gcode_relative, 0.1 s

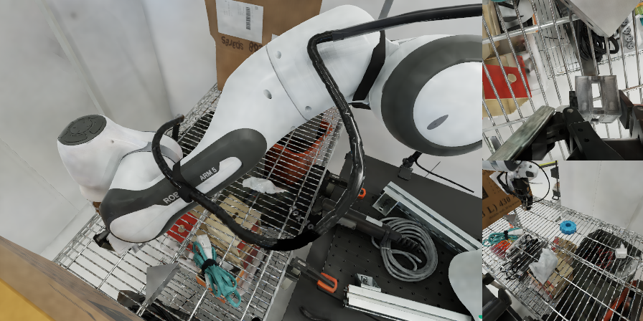R 706 287 69, -1 12 -99, 17 98 12, 41. Camera 366 364 693, 31 -52 -79, -86 -51 0

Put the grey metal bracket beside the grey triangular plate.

G91 G1 X1.2 Y5.7 Z-10.6 A0.0 B0.0 C0.0 S0.9
